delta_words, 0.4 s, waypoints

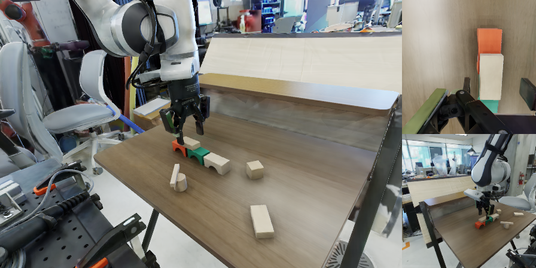R -57 277 540, 0 100 -1, 74 1 67, 65. Camera 334, -5 45 89, 99 10 0

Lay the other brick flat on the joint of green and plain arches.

R right 71 up 34 near 141 cw 24 open 3
